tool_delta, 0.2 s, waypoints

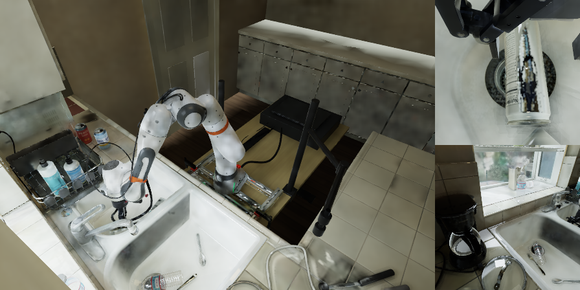R -464 1116 710, -3 99 -15, -29 14 95, 82. Camera 1001, 0 66 75, 100 0 0

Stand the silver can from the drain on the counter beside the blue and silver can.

R503494538500499496501
